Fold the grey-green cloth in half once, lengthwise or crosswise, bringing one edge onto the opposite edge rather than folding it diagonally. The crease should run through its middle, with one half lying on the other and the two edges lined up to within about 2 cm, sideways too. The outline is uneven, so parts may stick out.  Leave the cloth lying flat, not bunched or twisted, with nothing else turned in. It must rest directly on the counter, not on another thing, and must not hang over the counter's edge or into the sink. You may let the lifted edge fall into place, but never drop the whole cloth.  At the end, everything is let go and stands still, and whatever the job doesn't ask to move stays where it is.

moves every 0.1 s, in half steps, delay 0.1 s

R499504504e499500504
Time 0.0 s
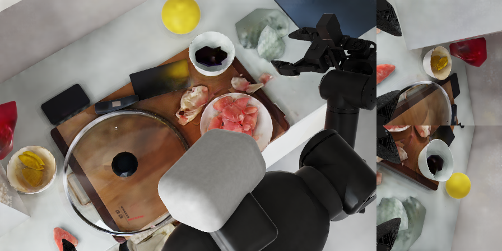C570 R558789412433559544555499584093e586782310 L412785280471556578595505532092e495751176

R491512518498498499500e494500518
R483522537497496498500e486498539
R474528553496492495500e480496557
R465536564493490492500e475490571
R458540571493486490500e471484583
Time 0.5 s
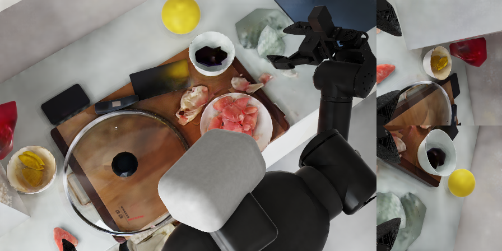C570 R555795420434563540552500585093e584781317 L412785280471556578595505532092e495751176

R453540574492484487500e468478588
R453538574492484484500e468470591
R455534568491482481500e469462589
R459528562493480480500e470456587
R469522556493482480500e474452580
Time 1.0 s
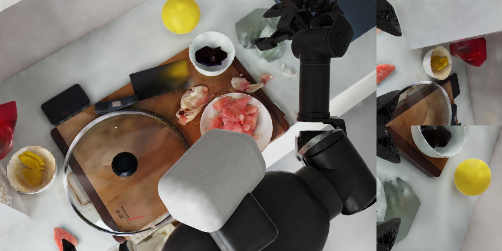C570 R544807439441577525537499593093e576773339 L412785280471556578595505532092e495751176

R478518546491484478500e477452572
R488512536493484480500e481452563
R494506528495486484500e486458549
R500502520495492486500e490466537
R499500512496496492500e493478522
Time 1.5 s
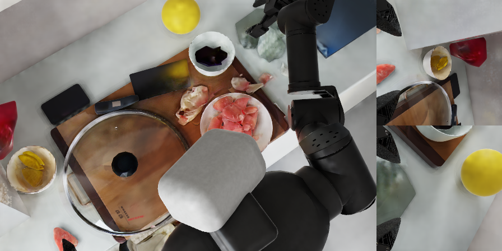C570 R542811447452587513526500596093e572764353 L412785280471556578595505532092e495751176

R498498506e497490510
hold
hold
hold
hold
R493508502499500494478
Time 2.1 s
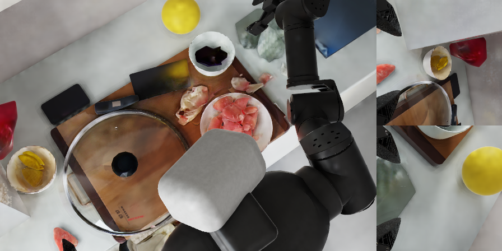C570 R542811448453587512526500597093e570761356 L412785280471556578595505532092e495751176

R485516504498500489478
R480516503497500490482
R479518502495500489463
R482522504496500485469
R480518503497498488476e492484514
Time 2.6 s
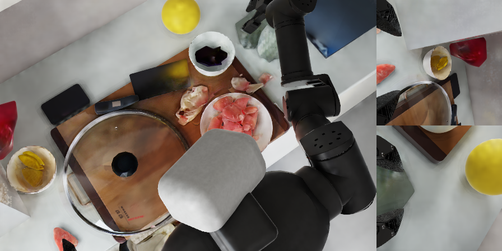C570 R539815449463592510526500597050e568759358 L412785280471556578595505532092e495751176

R484516501498500493485e500488510
R495516504499500494492
R493518502500500497495
R493518502
R493510500500500500464
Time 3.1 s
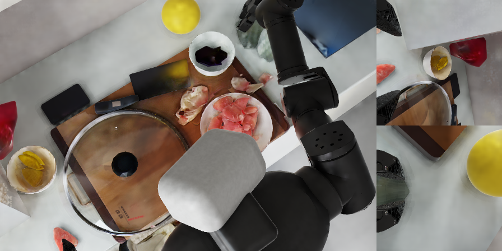C570 R537819450467594509526500597037e566757360 L412785280471556578595505532092e495751176

R494504498500500500464
R496500499500500500474
R497502498500500500487
R496502499500500500487
R496502499499500502487
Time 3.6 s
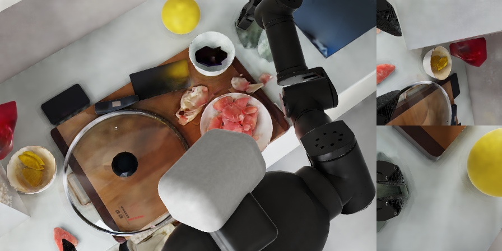C570 R537820449467594509526500597015e567758359 L412785280471556578595505532092e495751176

R501476498502504514490
R504448498508506526490
R517444497510510530490
R522454497510510530490e546532467
R530464493509512532490e549532464
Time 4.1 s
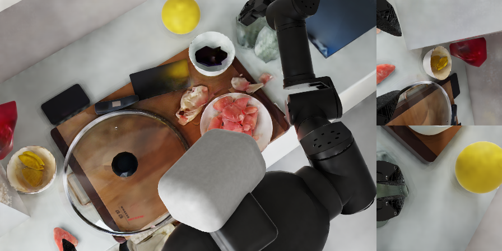C570 R537809449449584516530500595015e571762355 L412785280471556578595505532092e495751176

R546470492510512527490
R534486495507508515490
R513498499502504504490
hold
hold
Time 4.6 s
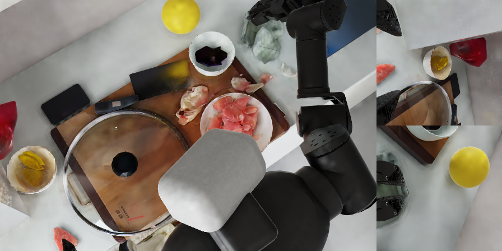C570 R542806448440577523536500593015e577767349 L412785280471556578595505532092e495751176

hold
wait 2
R510494497504504508490
R522490494507508515490
R532494491507510518490
R522498494505506511490e527510480
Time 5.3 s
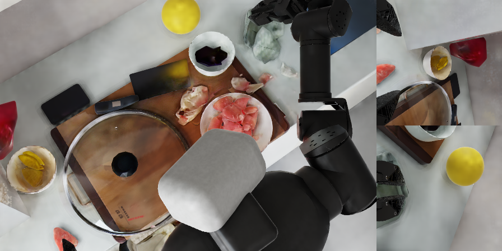C570 R545804447435570528540500592015e578769346 L412785280471556578595505532092e495751176

R522500494503504510490e531510478
R529500491506506509490
R533500492508508513490
R523502492505506511490
R525504493505506511490
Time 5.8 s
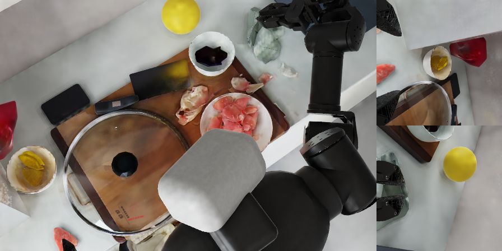C570 R551803446430562535544500590015e582773339 L412785280471556578595505532092e495751176

R528502493508506513490e524512471
R534508490506508512490e528512466
R535508489506508509490
R532506491506508509490
R530510490505506511490
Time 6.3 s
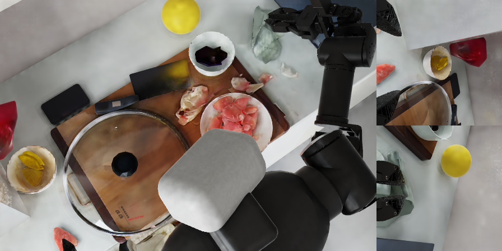C570 R556803444426552542549500587015e585775334 L412785280471556578595505532092e495751176

R532510491506506512490
R532512491506508512490
R526512492504506508490e517506477
R523514492502506507490e521502478
R526518492504506505490
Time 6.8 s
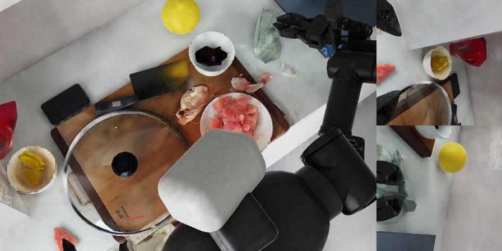C570 R562805443424542549554500584015e586777329 L412785280471556578595505532092e495751176

R529518491505506506490
R529520491504506508490
R529518491504506508490
R523516492502504507490
R516512495500502503527e518498489
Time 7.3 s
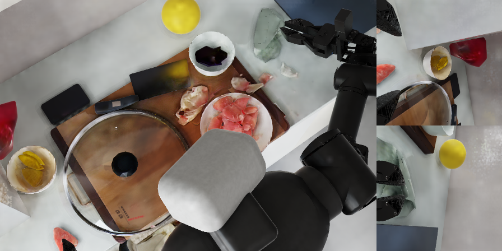C570 R569809441424535555558500581015e589778325 L412785280471556578595505532092e495751176

R511508495500502500527e522498491
R519494491501500498540
R524478491500498500529
R542444491500500500540
R551420488501500498540
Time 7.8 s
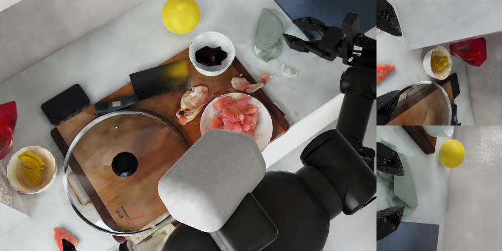C570 R573806439423534555559501581057e592777324 L412785280471556578595505532092e495751176

R547412490502500497530
R542414491501500498516
R524448495501500498505
R510482500
hold
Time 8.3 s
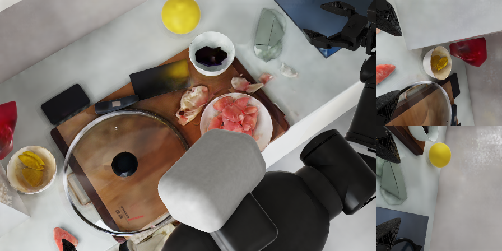C570 R582789438424534555559500581093e597776323 L412785280471556578595505532092e495751176

hold
hold
hold
hold
hold
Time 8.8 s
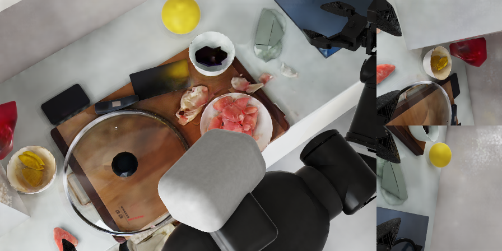C570 R582789437424534555559500581093e597776323 L412785280471556578595505532092e495751176

hold
hold
hold
hold
hold
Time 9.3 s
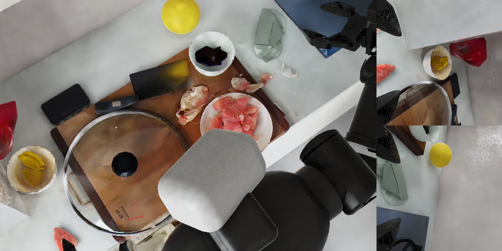C570 R582789437424534555559500581093e597776323 L412785280471556578595505532092e495751176

hold
hold
hold
hold
hold
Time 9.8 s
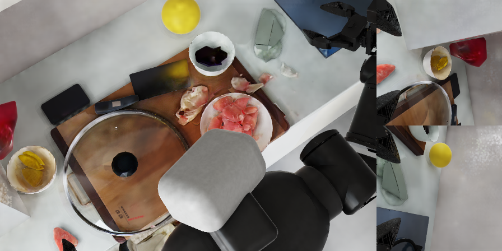C570 R582789437424534555559500581093e597776323 L412785280471556578595505532092e495751176

done
